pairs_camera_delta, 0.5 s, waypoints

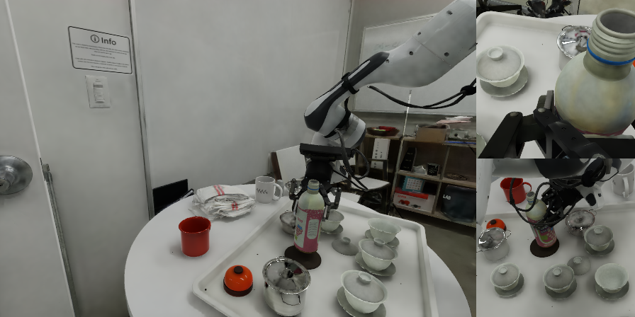R 188 149 607, -37 73 -58, -91 -15 39, 67. Camera 435, 2 -97 -26

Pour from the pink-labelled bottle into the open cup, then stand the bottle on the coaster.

position x=-7 y=+18 z=+0 rotation rx=-2.8 ry=-0.3 rz=+0.5 grip=-40
